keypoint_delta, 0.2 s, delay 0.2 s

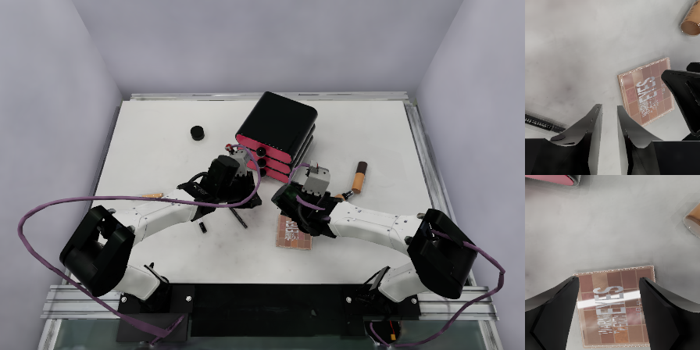R 97 877 411, 5 70 71, 96 16 -24, 56. L -32 858 428, 58 68 45, 82 -49 -30, 16. Camera 959, -1 86 51, 100 2 0

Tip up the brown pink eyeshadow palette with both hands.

R510507480554485518529495485 L506519481518493471536496459
